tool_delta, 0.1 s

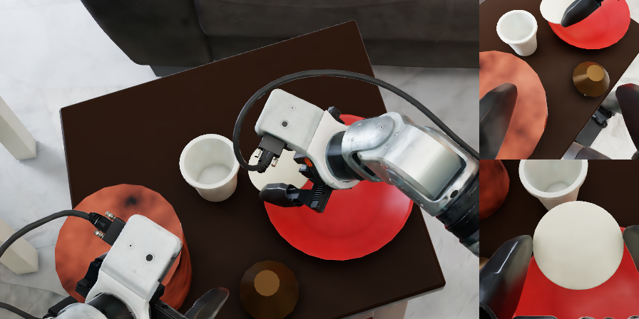R -35 775 349, -63 73 27, 41 2 91, 68. L -128 701 211, 40 70 59, 82 1 -57, 77. Camera 1607, -9 90 42, 99 10 0

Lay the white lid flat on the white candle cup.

R519499499499504499460 L499489494501500498501
